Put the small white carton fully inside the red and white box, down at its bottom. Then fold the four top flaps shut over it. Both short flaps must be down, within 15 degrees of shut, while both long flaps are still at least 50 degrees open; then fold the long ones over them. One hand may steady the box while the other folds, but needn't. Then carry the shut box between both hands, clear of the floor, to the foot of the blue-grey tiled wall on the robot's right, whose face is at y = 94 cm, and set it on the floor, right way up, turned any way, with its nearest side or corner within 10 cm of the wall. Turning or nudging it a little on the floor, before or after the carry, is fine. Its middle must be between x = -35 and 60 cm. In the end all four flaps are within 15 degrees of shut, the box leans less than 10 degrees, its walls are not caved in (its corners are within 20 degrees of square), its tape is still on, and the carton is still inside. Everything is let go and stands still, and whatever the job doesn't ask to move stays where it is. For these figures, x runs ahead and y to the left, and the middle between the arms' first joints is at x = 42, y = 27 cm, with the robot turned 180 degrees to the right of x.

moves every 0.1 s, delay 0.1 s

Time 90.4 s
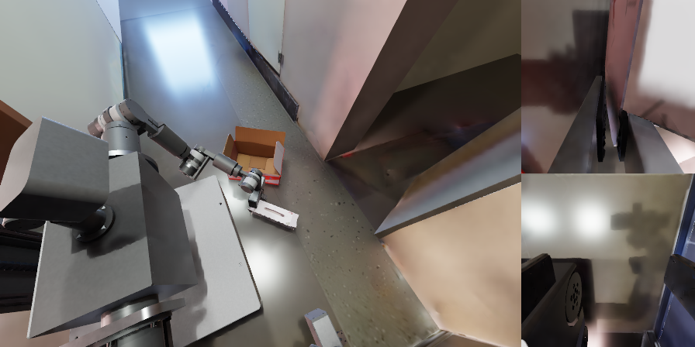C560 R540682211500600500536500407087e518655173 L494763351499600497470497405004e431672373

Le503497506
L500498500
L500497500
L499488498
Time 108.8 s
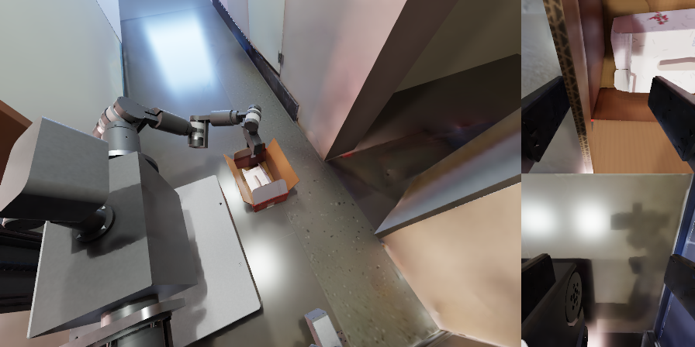C560 R540682211500600500536500407087e518655173 L486720409490599503537507407059e428658404

L505503488500500497500
L504503487500500497500
L503502492
L502504494500500498510
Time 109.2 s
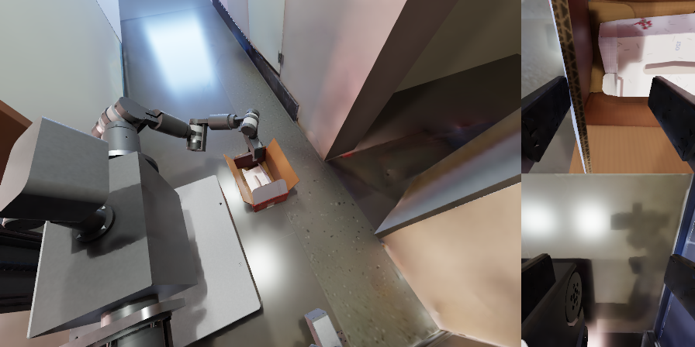C560 R540682211500600500536500407087e518655173 L488722404495600503537505407059e426661402

L504507491500500496510
L504508489500500496500
L504508490500500497500
L504508490500500497500
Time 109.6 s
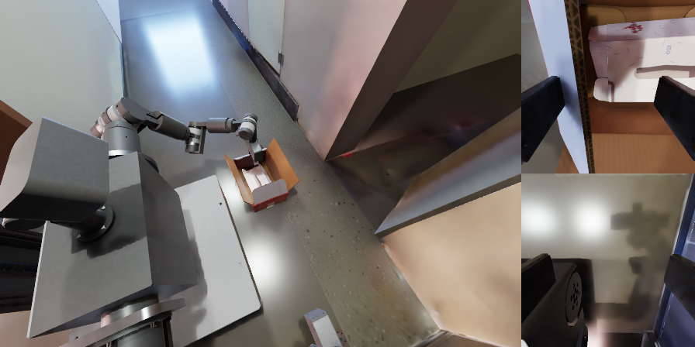C560 R540682211500600500536500407087e518655173 L490724400500600503538503407069e425663401

L504508489500499497500
L502506493
L501507496500500498500
L502511497
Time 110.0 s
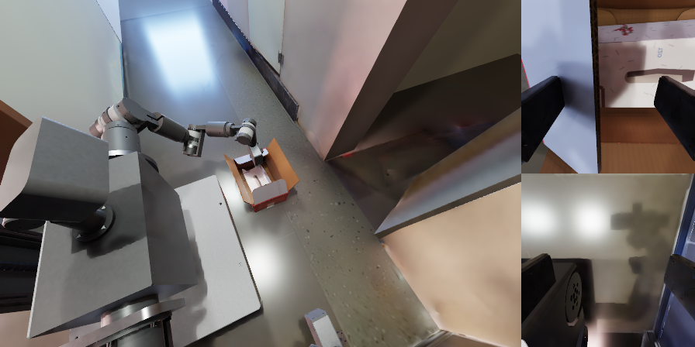C560 R540682211500600500536500407087e518655173 L492727396504600503538502408069e423666399

L501513496500500498500
L501513496
L501514496500500499500
L502513496500500498500
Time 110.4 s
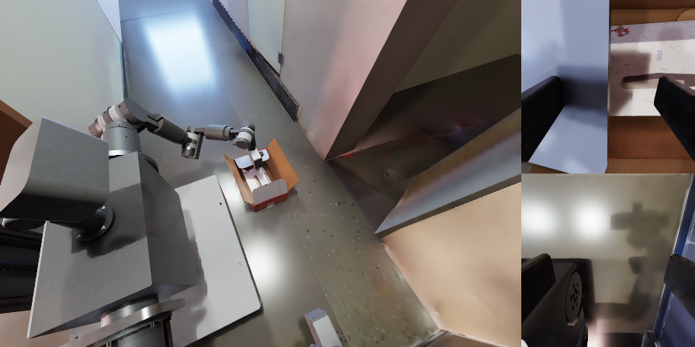C560 R540682211500600500536500407087e518655173 L492733395507600503538500408069e421668397

L501509497
L504490489
L508474480499500499500
L511469474498501498500
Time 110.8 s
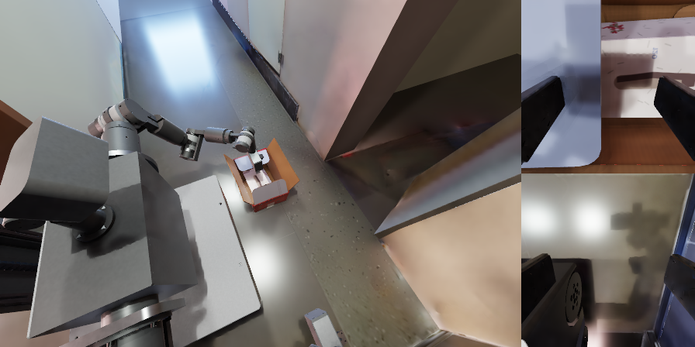C560 R540682211500600500536500407087e518655173 L493733391507600503538500408069e422669395

L513470470497501498500
L514470468497500498500
L513469468498500498500
L513469468498501499500
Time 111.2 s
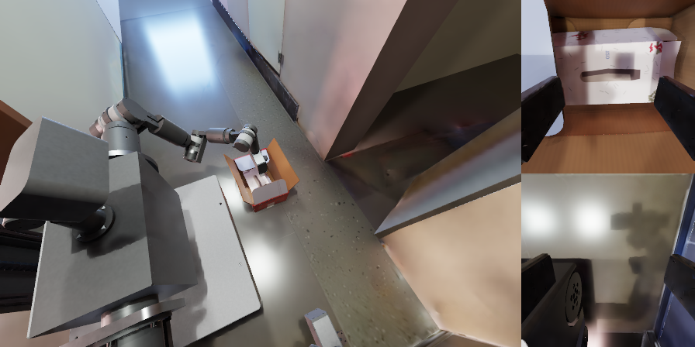C560 R540682211500600500536500407087e518655173 L499719378511599499538495408069e429667391

L513470468497501499500
L513471469497500498500
L513471469498500498500
L508483482
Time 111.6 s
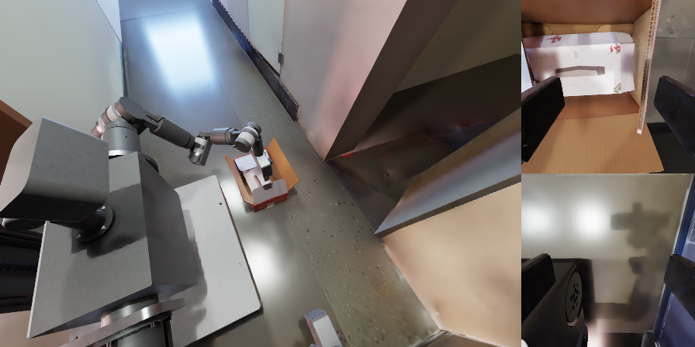C560 R540682211500600500536500407087e518655173 L505706364513599495537490408069e437663384

L502496496
hold
hold
hold
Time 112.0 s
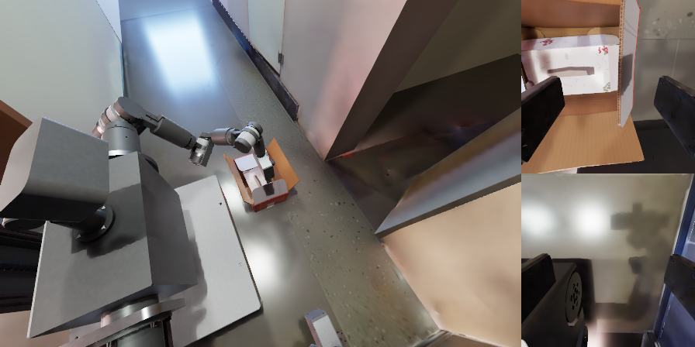C560 R540682211500600500536500407087e518655173 L506703360514599494536490407069e440662382

hold
L500506501
L500512501
L500514501
L500514501
L500512501
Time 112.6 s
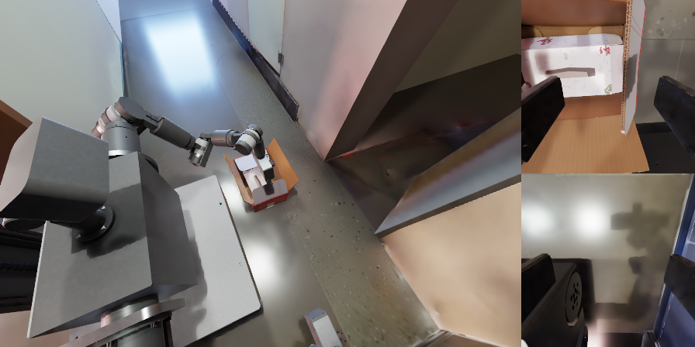C560 R540682211500600500536500407087e518655173 L506708361514599494537489408069e438663382

L499512501500499500500
L499513501
L500514501
L500514500
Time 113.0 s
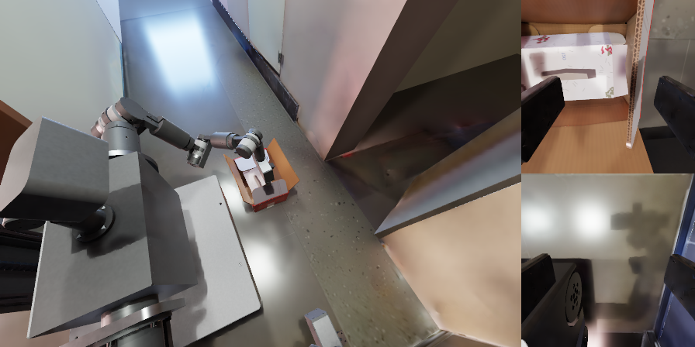C560 R540682211500600500536500407087e518655173 L506713361514599494538489408069e436665382

L499512500
L499511503
L498512505
L497513506
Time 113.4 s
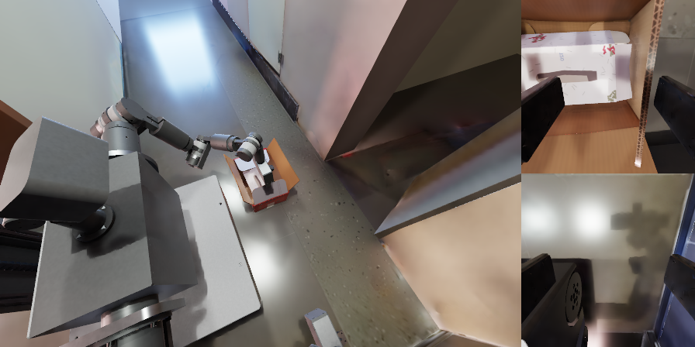C560 R540682211500600500536500407087e518655173 L506719362514599494538490408069e434667383

L497513505
L498512505
L498512506
L498513506
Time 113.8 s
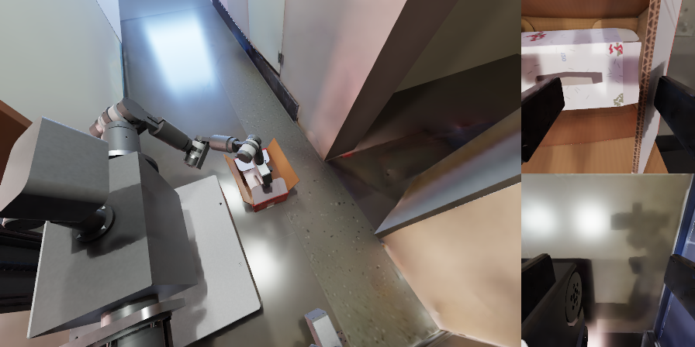C560 R540682211500600500536500407087e518655173 L505724364514599494538490408069e432668384

L498510504
L498509503
L498512504
L498513505
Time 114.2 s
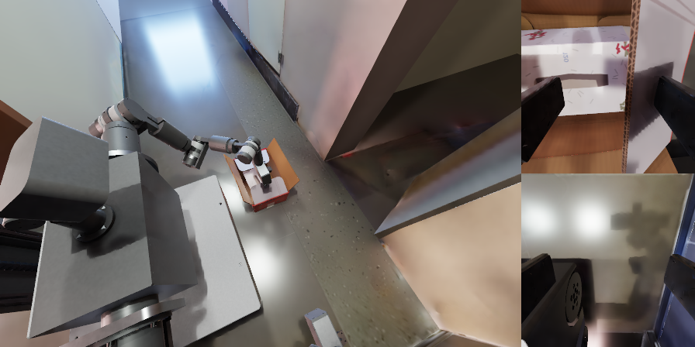C560 R540682211500600500536500407087e518655173 L504729366514599494538490408069e429670385

L498513505
L498513504
L498513504
L498510504
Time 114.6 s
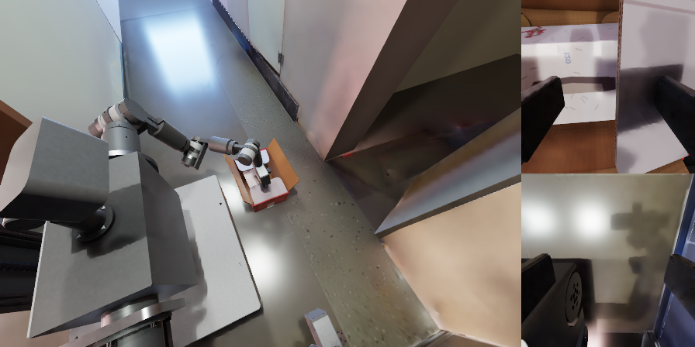C560 R540682211500600500536500407087e518655173 L503735368514599494538490408069e428670385

L511490511501499498480
L523472518503499496480
L527470520504500496494
L526475520504500496500
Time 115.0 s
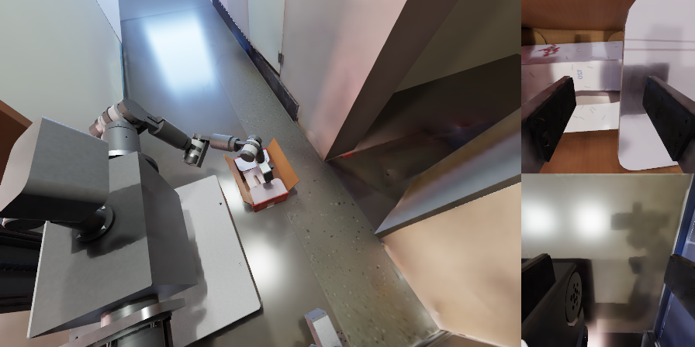C560 R540682211500600500536500407087e518655173 L509730374517599498538491408051e430668387

L526476520504499495500
L526477520504499496500
L526477519504500496500
L526476519504500496500
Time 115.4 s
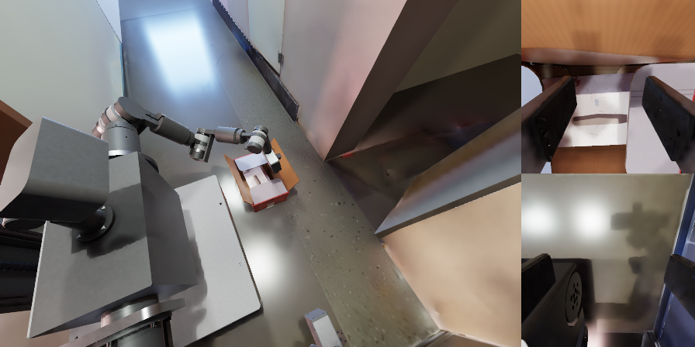C560 R540682211500600500536500407087e518655173 L521718384523597505539495408050e438660390

L525477520503499496500
L526477519503500495500
L525477519504500496500
L525477519504499496500
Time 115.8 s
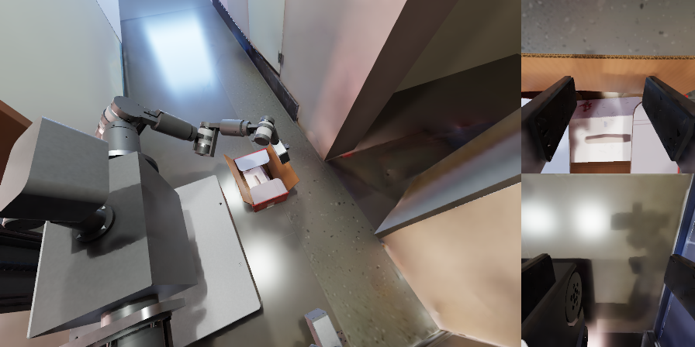C560 R540682211500600500536500407087e518655173 L530710392528595509539497408050e443653391

L526477519504500496500
L525477519504500496500
L514486511502500497500
L504496502
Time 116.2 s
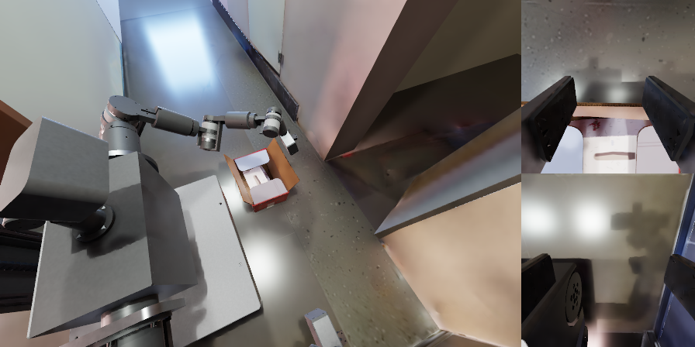C560 R540682211500600500536500407087e518655173 L541700400534593515539500408050e448645392

hold
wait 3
L500506501
L501512501
L501514501
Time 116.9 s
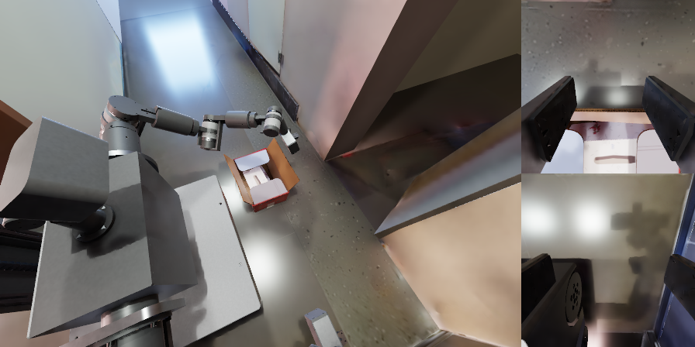C560 R540682211500600500536500407087e518655173 L541701400535593515539500408050e448645392

L501514501
L502514501
L501508500
L501508500
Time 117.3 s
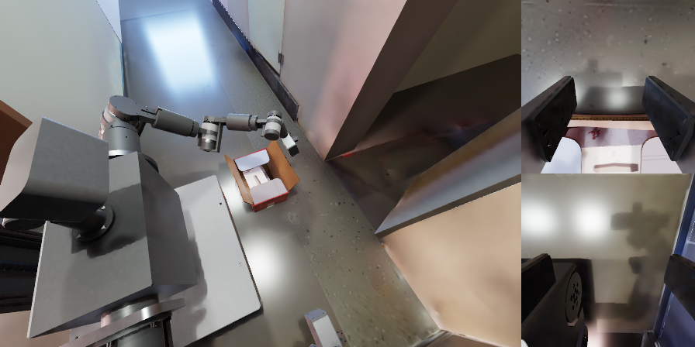C560 R540682211500600500536500407087e518655173 L542707401534593515540500408050e448646391

L501512501
L501514500
L502514500
L502513501
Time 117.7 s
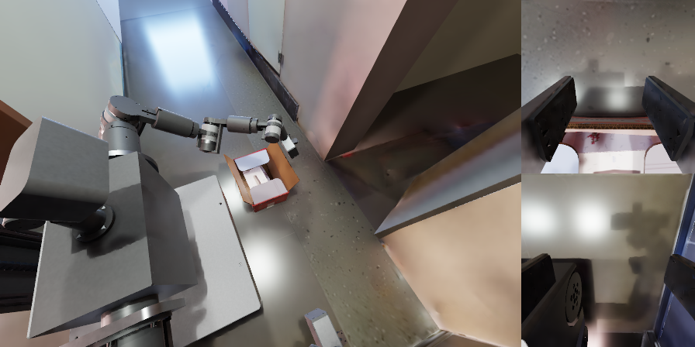C560 R540682211500600500536500407087e518655173 L543712401535593515539500408050e448647390

L501507501
L500508500
L500512499
L500514500
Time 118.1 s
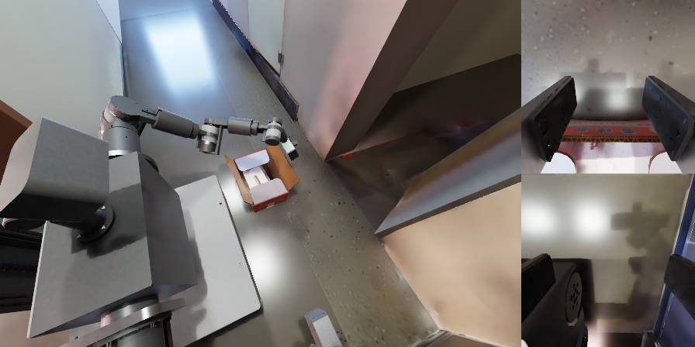C560 R540682211500600500536500407087e518655173 L543716401535593515539500408050e448648389

L500514500
L500513500
L500513500
L500514500
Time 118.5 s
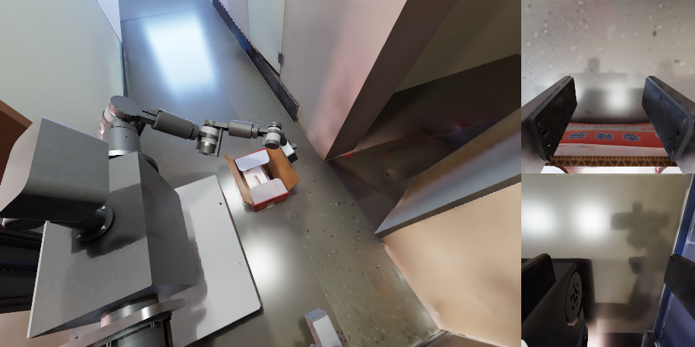C560 R540682211500600500536500407087e518655173 L543722401535593515539500408050e448649388

L500509499
L495500497
L491495496
L489494496
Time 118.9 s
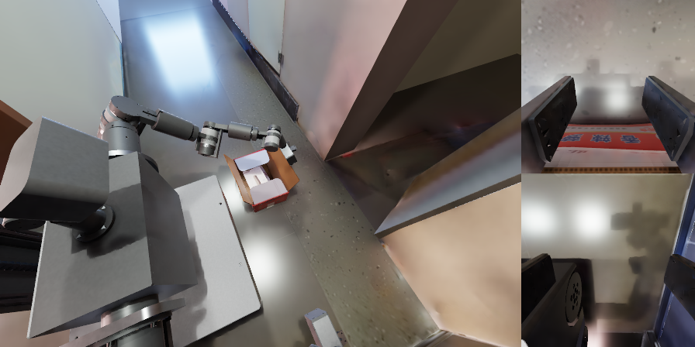C560 R540682211500600500536500407087e518655173 L542724400535593514539500408050e447651388

L488495496
L488495496
L488495496
L488495495
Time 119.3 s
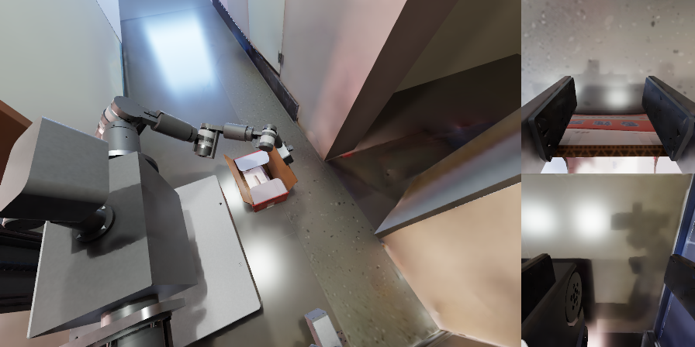C560 R540682211500600500536500407087e518655173 L537722398535593514539500408050e442655390

L491496496
L491496497
L489495496
L488495496
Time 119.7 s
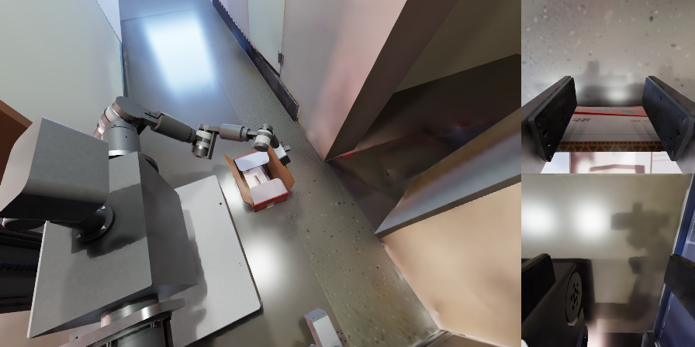C560 R540682211500600500536500407087e518655173 L532719396535593514539500408050e438659391

L488495496
L488494496
L488494496
L489495496
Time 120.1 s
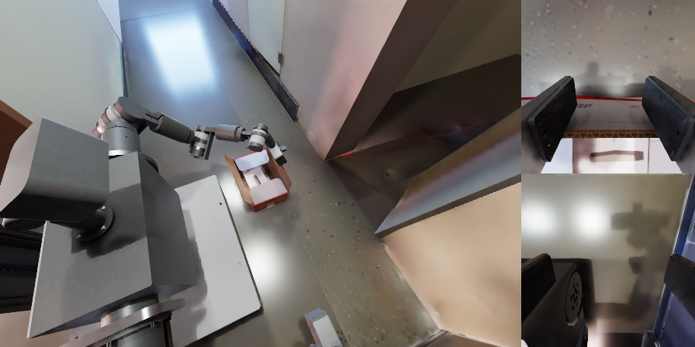C560 R540682211500600500536500407087e518655173 L528717394535593514539500408050e435661392

L492496497
L491499500
L488502504
L487503506
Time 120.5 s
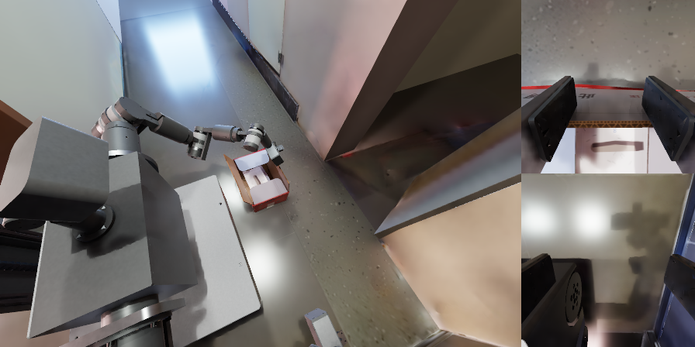C560 R540682211500600500536500407087e518655173 L523716394535593514539500408050e432663393

L487503506
L487503505
L487503505
L487502505
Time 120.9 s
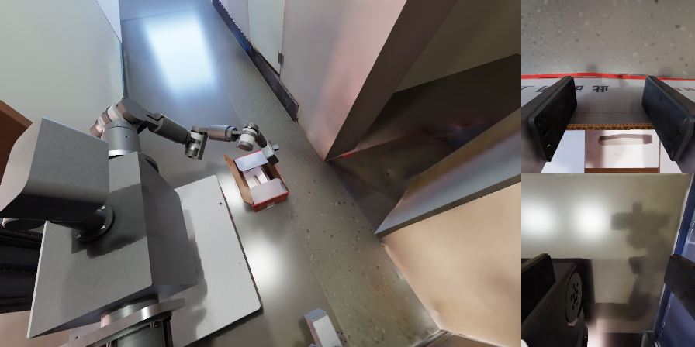C560 R540682211500600500536500407087e518655173 L518717395535593514539500408050e427665395

L491502503
L495504497
L496506491
L495507489
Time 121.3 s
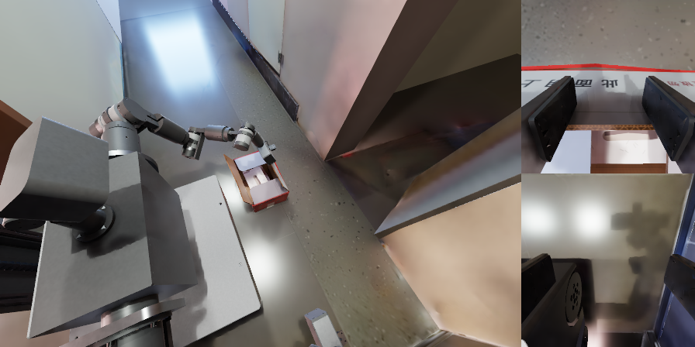C560 R540682211500600500536500407087e518655173 L514718395535593515539500408050e424668396

L495507489
L496507489
L496507489
L496506490
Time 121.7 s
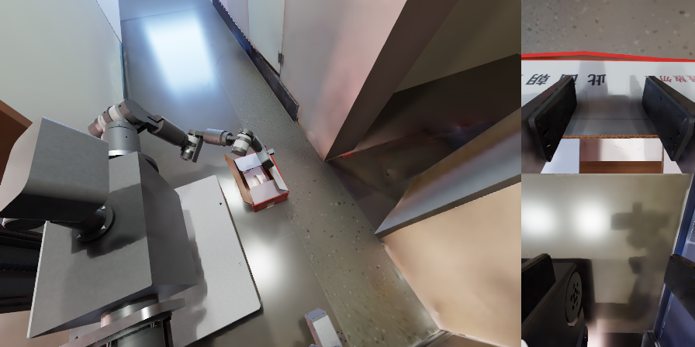C560 R540682211500600500536500407087e518655173 L512721391535593515539500408050e422670394

L494507497
L492509504
L492510507
L492510507
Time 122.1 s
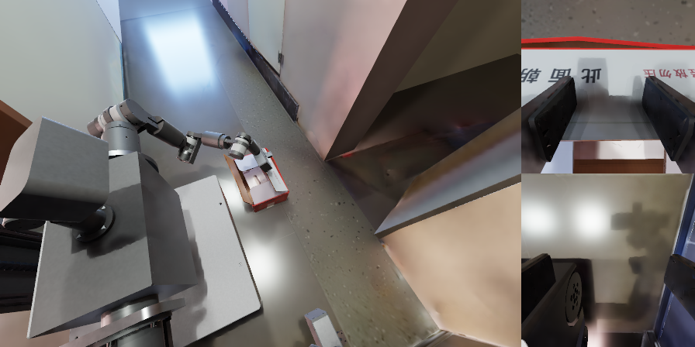C560 R540682211500600500536500407087e518655173 L510724390534593515539500408050e419671393

L492509507
L492509506
L494507504
L496509502
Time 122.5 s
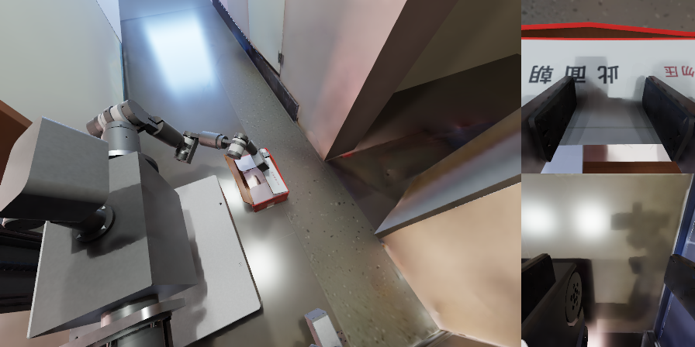C560 R540682211500600500536500407087e518655173 L506728393534593515539500408050e415673395

L497512500
L497513499
L497513499
L498508499
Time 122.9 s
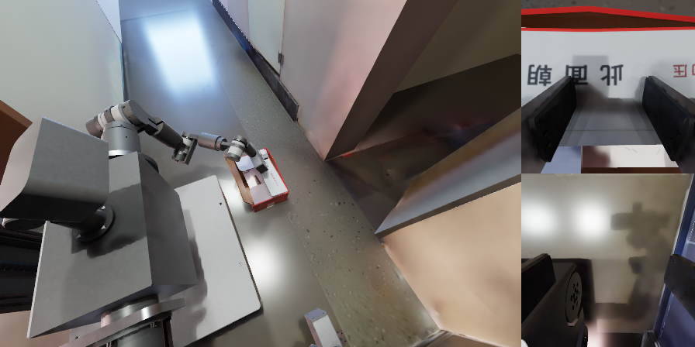C560 R540682211500600500536500407087e518655173 L505733393535593515539500408050e413674395

L487491498493500503460
L476476496487500505460
L473477496487501505474
L473481496487501505486e489491519
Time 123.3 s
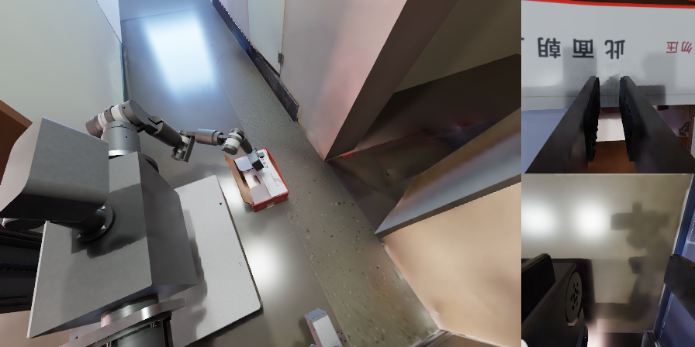C560 R540682211500600500536500407087e518655173 L498729391530595503539490408007e410673398

L473481497486501506500e490491518
L474481497486501506500
L474481496487501505500
L474481496487501505500
